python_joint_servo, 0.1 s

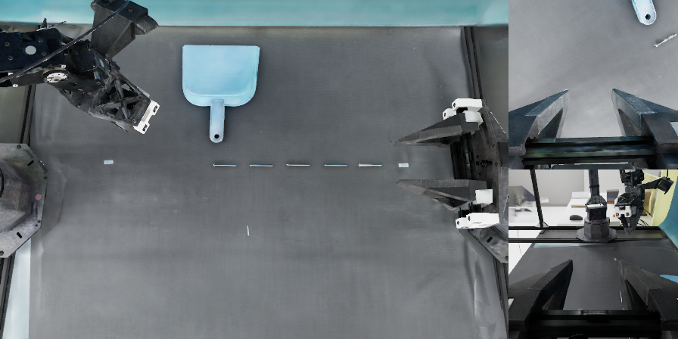R joints -1 -55 72 -9 -17 9, -4 -186 286, -1 100 -1, 100 1 0, 44. L joints 20 -16 34 6 64 -44, 114 201 167, 14 -10 -99, -47 -88 3, 42. Camera -171 -11 815, 28 1 -96, 1 -100 -1
right.servo_j([-0.014, -0.959, 1.264, -0.149, -0.297, 0.163])
right.gripper.move(0.044)
left.servo_j([0.354, -0.282, 0.586, 0.101, 1.123, -0.762])
left.gripper.move(0.042)

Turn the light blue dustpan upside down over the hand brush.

left.servo_j([0.340, -0.283, 0.588, 0.116, 1.128, -0.763])
